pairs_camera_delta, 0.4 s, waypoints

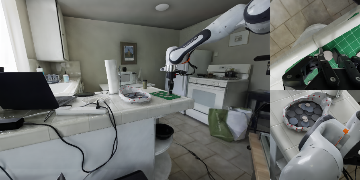R 289 19 923, 3 98 19, -18 19 -97, 28. Camera 237, -2 -98 -21

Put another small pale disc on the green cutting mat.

position x=-4 y=-4 z=+5 rotation rx=+1.3 ry=+0.4 rz=+0.4 grip=+13
